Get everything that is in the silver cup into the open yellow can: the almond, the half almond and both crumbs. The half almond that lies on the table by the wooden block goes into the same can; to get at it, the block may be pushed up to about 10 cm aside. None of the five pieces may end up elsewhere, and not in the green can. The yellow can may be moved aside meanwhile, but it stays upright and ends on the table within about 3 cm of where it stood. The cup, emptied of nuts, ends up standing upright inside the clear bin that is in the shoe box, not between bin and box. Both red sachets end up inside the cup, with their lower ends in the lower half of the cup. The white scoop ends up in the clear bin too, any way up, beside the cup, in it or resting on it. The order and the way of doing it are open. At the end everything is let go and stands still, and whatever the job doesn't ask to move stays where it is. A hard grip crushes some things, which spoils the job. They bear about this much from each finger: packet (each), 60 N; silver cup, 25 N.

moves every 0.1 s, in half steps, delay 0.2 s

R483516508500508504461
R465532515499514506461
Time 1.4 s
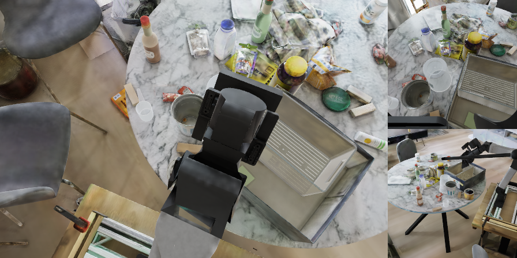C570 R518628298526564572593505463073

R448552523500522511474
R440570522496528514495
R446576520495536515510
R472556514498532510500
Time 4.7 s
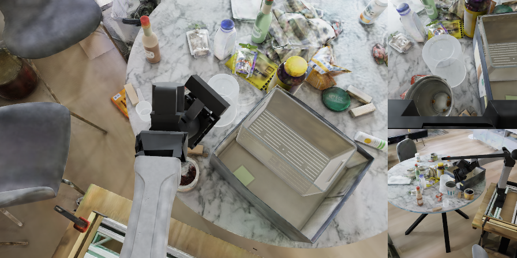C570 R501659312541570558573514433034

R514516528506494502500
R514520523
R511518520
R509516519
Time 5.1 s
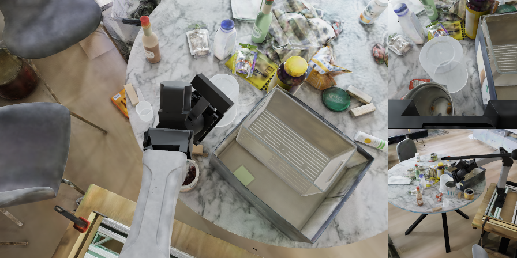C570 R503662316540569560573515433034

R507512514
R507510514
R507510514
R507512514
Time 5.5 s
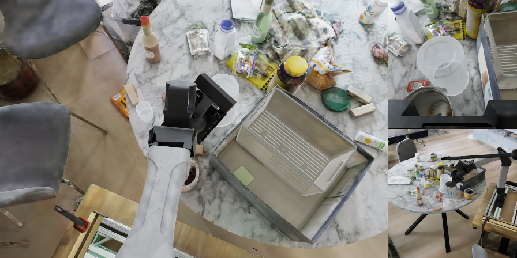C570 R504664317540569560573515434034

R506512511
R507510509
R505506509
R504504506
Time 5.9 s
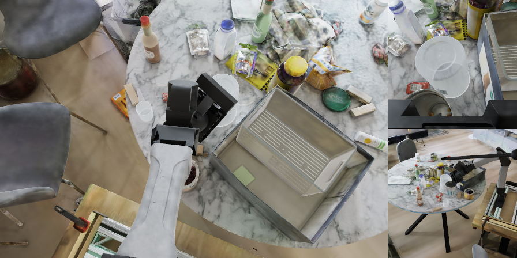C570 R505666319540569560574516434034

R502504505
R502502505
R503502503
R501502503
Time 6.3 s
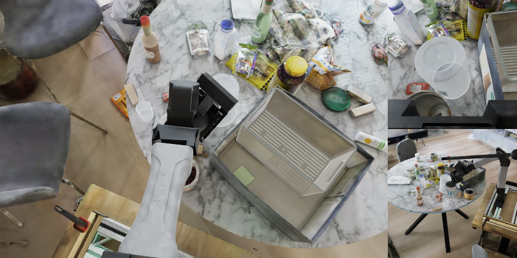C570 R506666319539569561574516434034

hold
hold
hold
hold
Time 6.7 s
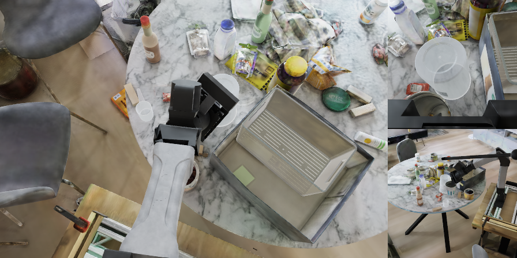C570 R506666319538569561574516435034

R500500500500502500472
R500500500500502500472
R500500500500502500484
hold
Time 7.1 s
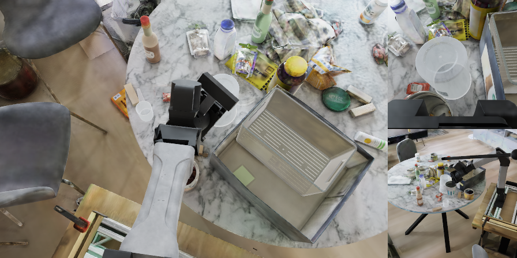C570 R506666320538569562575516436013

hold
hold
R503502499498502499506
R503502497
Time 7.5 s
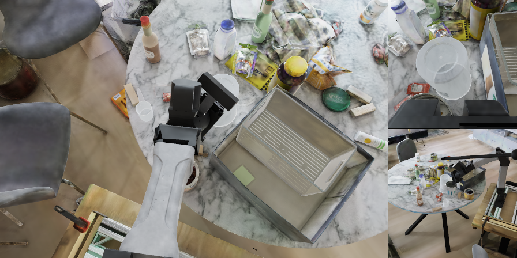C570 R506666320538569562575517436005

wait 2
R494474493
R490448489
R482424486505504509500
R474400489515508520500
R469396486523514532500
R463400486525520542500
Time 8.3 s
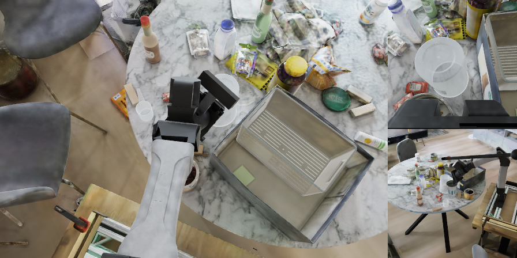C570 R505663318539571559573515433005

R460422482522524549500
R460442476519526552500
R459460469514528554500
R457466464511528555500
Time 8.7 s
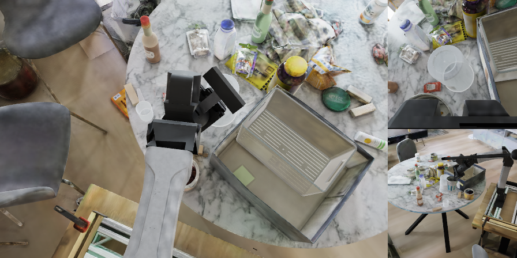C570 R501652317533571561561533428005

R453472462511530555500
R455476458509530554500
R455488454505530554500
R454498450502530555500
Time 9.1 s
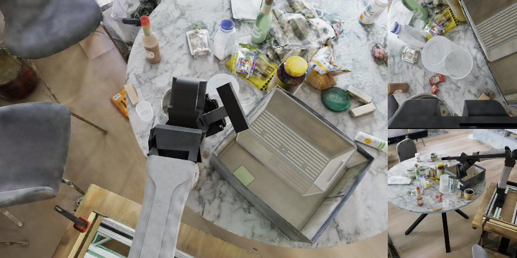C570 R496649313526577559540547421005

R455504448500532555500
R453506447498532556500
R454502450498532554500
R454502451500530555500
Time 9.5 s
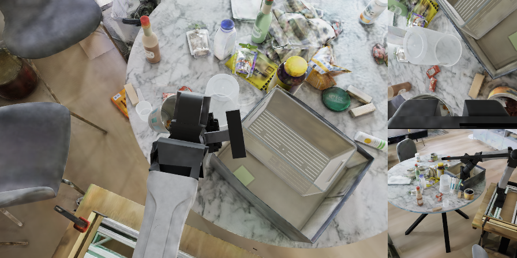C570 R491651307517583554514552416005

R454502451500530555500
R454504451498530556500
R455502454498530556500
R456502457498530556500
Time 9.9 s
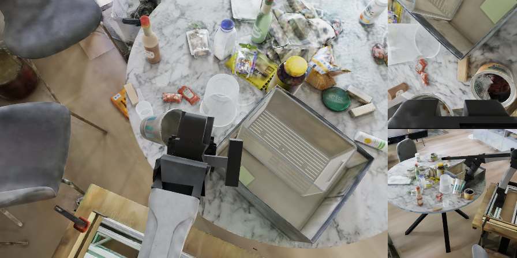C570 R486654299506587548488549414005

R456504457500530555500
R457502459501528553500
R465494474504520541500
R470488483505516539500
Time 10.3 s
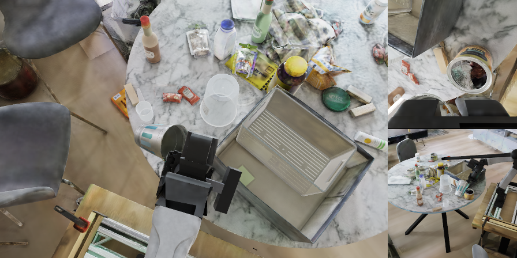C570 R482657292493589544463539416005

R473488486506514535500
R474492484505512533500
R475490487508510527500
R479486493510508526500
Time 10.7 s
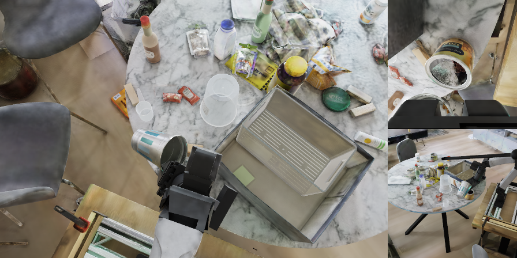C570 R479659288482589543448528419005

R483486495510508526500
R485486495513508525500
R484486497513506525500
R485482500514504519500
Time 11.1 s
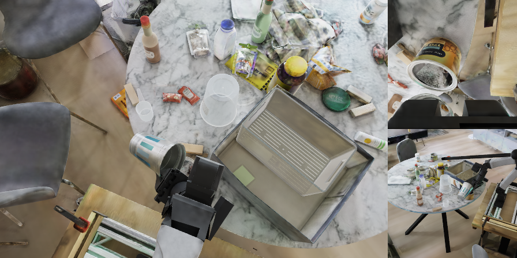C570 R477661285475587542440520422005

R489478506514500513500
R492476509515500506500
R493476510515498505500
R494478508514498504500
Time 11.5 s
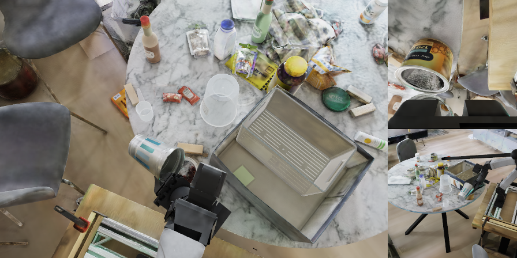C570 R476661284469585543436515424005

R494480508514498504500
R495484507510498502500
R497490503506500501500
R497496501
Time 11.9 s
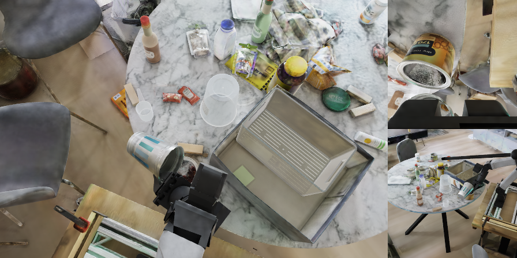C570 R475659285468583546436517425005

hold
hold
hold
hold
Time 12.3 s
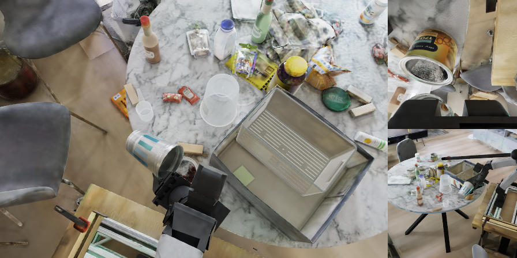C570 R475658285468581548436519426005

R504510502505500509500
R507516503512500518500
R507518503517498527500
R505514504521496531500
R499500506528492532500
